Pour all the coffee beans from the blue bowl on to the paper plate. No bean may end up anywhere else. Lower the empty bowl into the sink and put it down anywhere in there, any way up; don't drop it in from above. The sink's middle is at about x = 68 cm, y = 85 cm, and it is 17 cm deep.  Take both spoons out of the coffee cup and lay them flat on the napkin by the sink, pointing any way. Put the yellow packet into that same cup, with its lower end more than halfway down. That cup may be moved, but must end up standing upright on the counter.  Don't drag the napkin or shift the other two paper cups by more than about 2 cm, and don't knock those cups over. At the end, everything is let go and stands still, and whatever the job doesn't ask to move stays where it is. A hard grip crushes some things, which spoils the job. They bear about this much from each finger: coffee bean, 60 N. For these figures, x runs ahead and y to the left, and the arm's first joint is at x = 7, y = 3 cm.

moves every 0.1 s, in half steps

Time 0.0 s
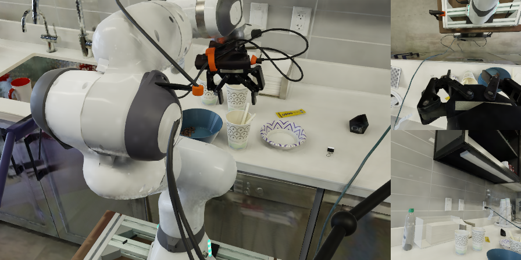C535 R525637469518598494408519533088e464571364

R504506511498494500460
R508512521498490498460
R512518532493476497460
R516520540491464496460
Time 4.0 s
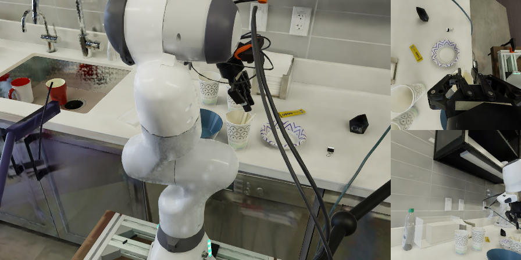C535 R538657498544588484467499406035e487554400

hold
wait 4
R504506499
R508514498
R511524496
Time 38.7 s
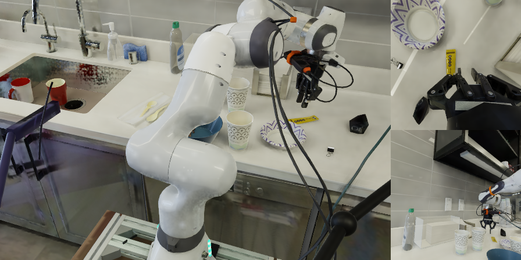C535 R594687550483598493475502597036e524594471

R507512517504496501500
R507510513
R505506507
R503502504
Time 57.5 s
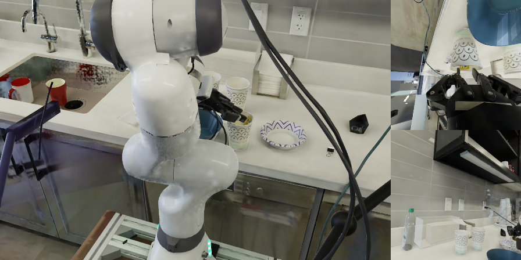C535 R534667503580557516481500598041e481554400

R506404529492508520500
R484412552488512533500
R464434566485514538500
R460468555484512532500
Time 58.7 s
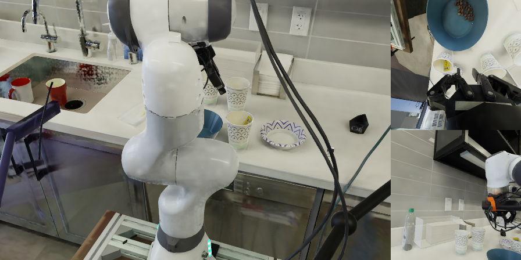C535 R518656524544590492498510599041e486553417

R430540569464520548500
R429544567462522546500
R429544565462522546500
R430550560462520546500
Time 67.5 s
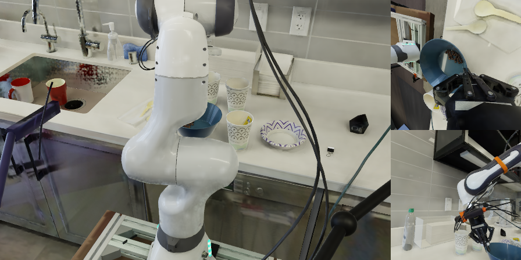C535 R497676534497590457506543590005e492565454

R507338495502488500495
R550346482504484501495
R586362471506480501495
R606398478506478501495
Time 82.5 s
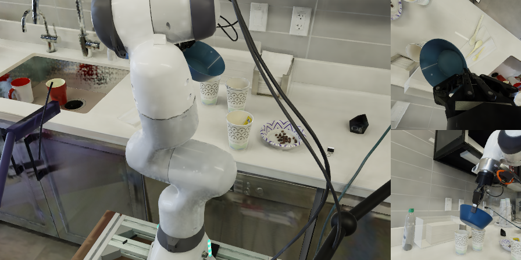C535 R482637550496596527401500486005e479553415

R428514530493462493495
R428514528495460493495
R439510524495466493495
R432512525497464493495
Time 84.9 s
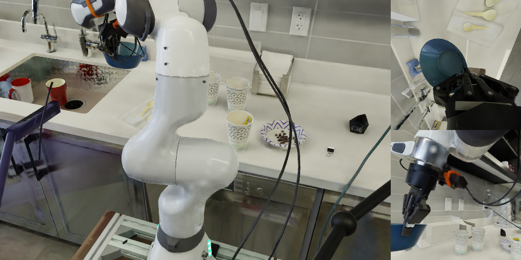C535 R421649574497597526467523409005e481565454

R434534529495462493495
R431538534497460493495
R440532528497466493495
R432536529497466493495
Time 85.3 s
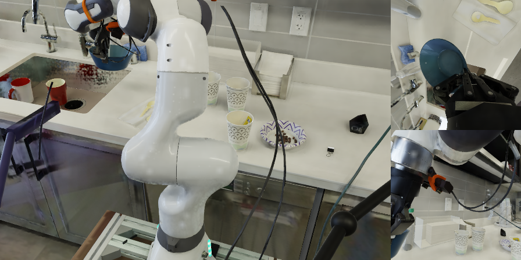C535 R412654578496597526485525404005e480572462

R428540530497464493495
R433538531497464493495
R431546532497468494495
R430552536497470494495
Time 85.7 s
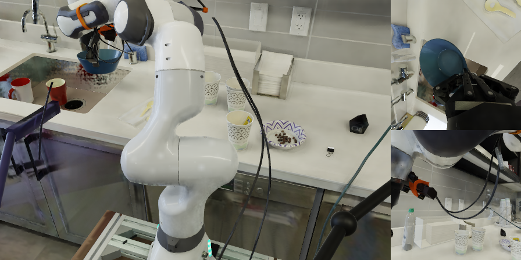C535 R401661582496597525504526403005e475580470

R428558538497472494495
R445546531495480495495
R445550531495486497495
R445552533497488496495
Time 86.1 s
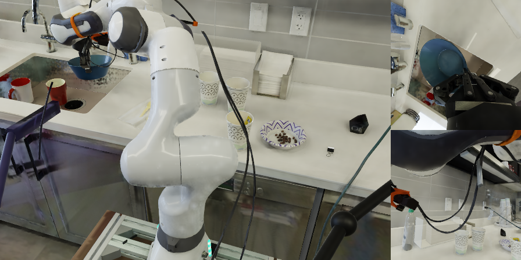C535 R392669585496597525514525404005e469589476

R439560534498490498495
R452548528498492498495
R460562524498494498495
R470572522
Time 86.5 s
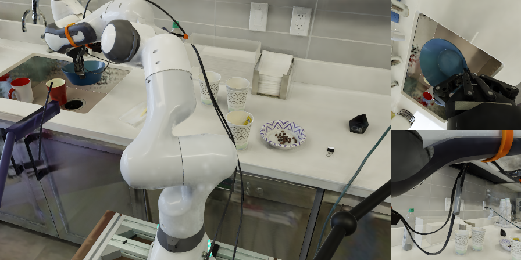C535 R384677588496597524517525405005e463598480

R474584521
R481564518
R485570515
R490574514
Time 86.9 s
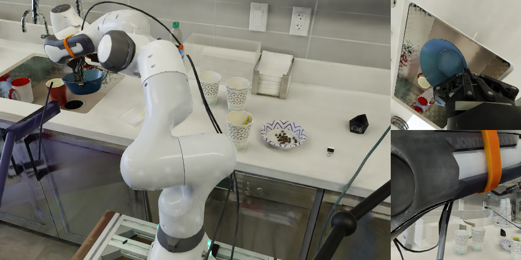C535 R382688589497597523518523404005e459606482

R494584511
R496568509
R495574507
R495578507
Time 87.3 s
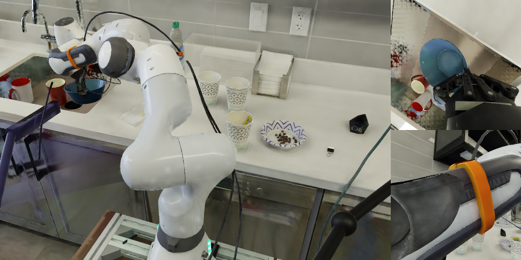C535 R382700590497597523519523405005e459611484

R495582507
R495570507
R493564507
R493554507
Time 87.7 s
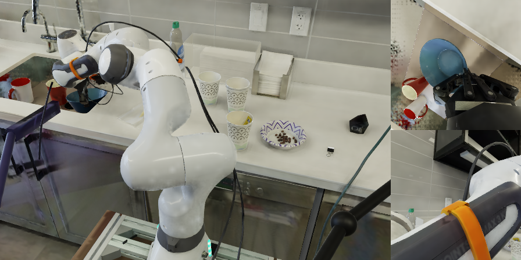C535 R382710589497597523520523405005e458616485

R494546509
R496540509
R496534509
R496528509
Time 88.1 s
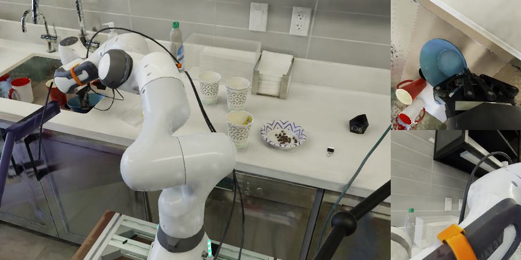C535 R382717589497597523520523405005e457620486

R495524507
R495522507
R495520507
R495522507
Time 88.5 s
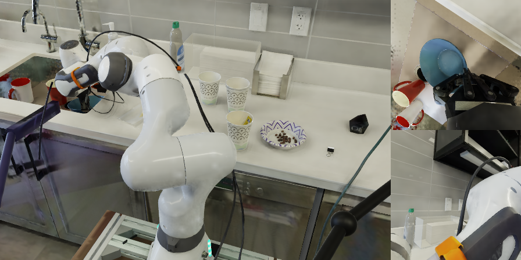C535 R382720589497597523520523405005e457622486

R495516507
R497512507
R497506507
R497504507
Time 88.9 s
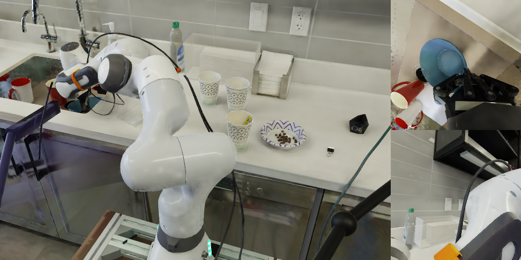C535 R382721590496597523520523405005e456624486

R497502507
R497502507
R497502505
R498502502
R498502502
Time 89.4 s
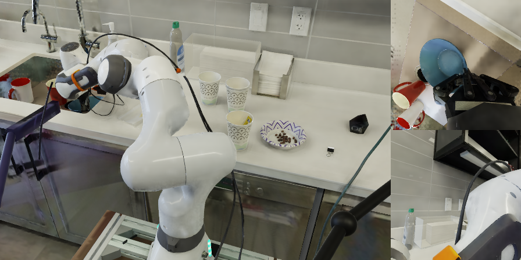C535 R381722590496597524519524405005e456624486

hold
hold
hold
hold
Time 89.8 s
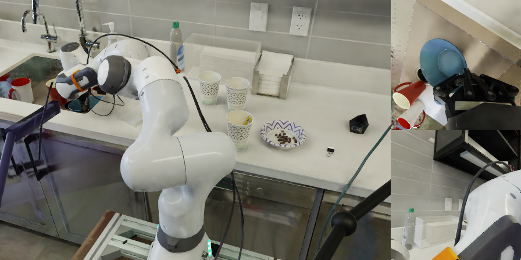C535 R381722591496597524518524405005e456624486

hold
R500500498498500500537
R500500498498500500537
R499498496498500500535
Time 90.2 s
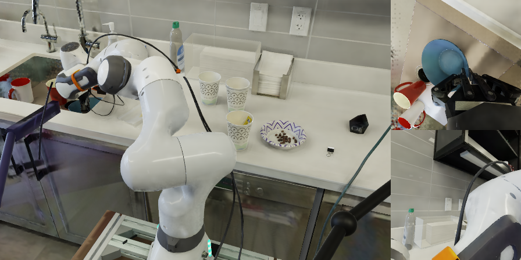C535 R381721591496597524518524405019e456624486

R501498496498500500527
R502476489498500500518
R503454485498500500509
R504408481
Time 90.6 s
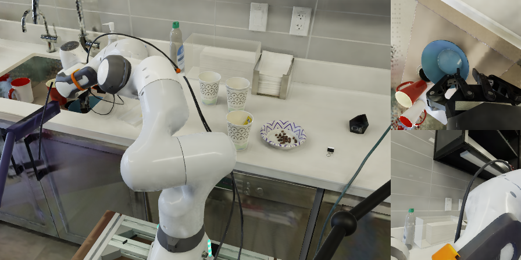C535 R381719592496597525518525405042e456623485

R506370477
R511344471
R518332466493500497500
R520334466493500495500
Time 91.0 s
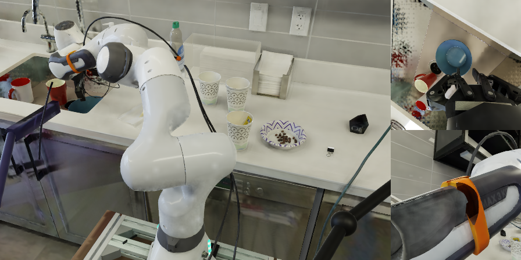C535 R379698593494596527516527405042e457613484

R521340463493498495500
R520346466493496495500
R520350468493494497500
R519398472493494497500
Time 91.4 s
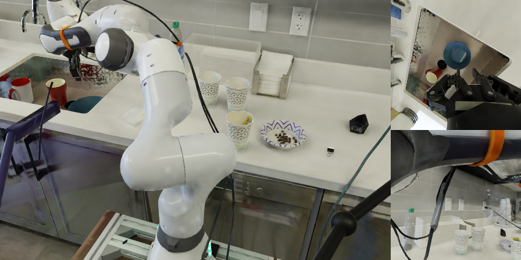C535 R380674591495596526516527405042e458603481

R516442477493494497500
R514482479493496497500
R511504482493496497500
R511508484493496497500
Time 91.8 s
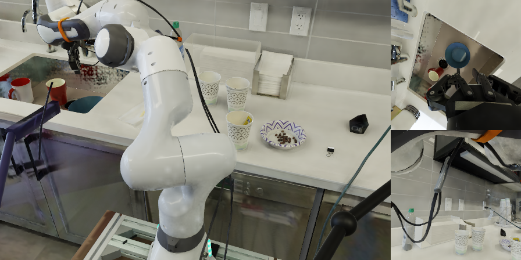C535 R381669590496596526516526405042e459600479

R509506484493496497500
R508504486494496499500
R504500491
R503498493
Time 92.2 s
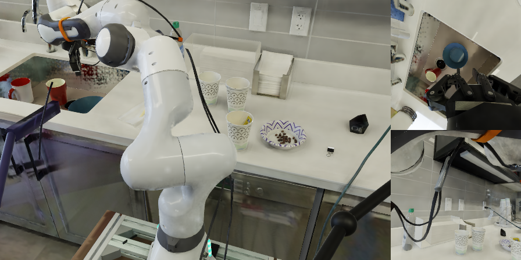C535 R382670589496597523518524404042e459600479

R501498496
R502498498
hold
hold
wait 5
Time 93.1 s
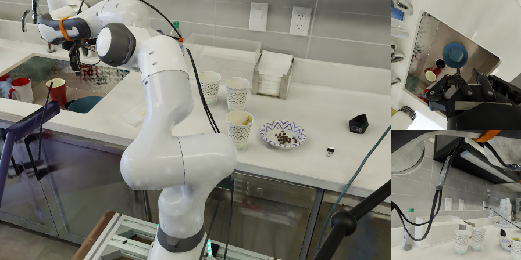C535 R382670588495597523518523404042e460600479

hold
hold
hold
hold
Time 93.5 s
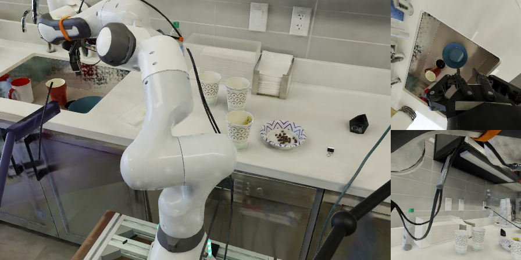C535 R382669588496597523518523404042e460599479

hold
hold
hold
hold
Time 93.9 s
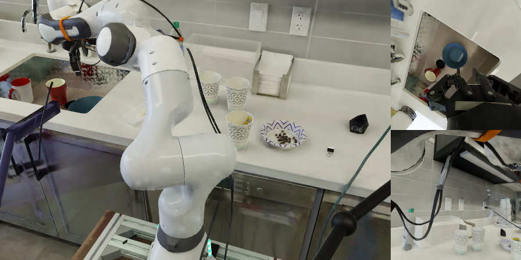C535 R382669588496597523518523404042e460599479

hold
hold
hold
hold
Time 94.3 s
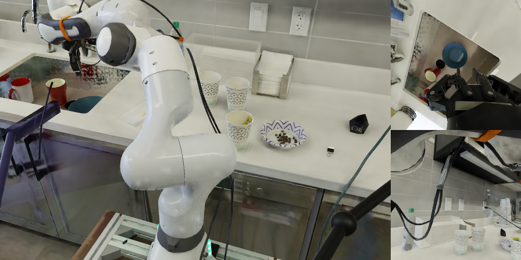C535 R382669588496597523518523404042e460599479

done
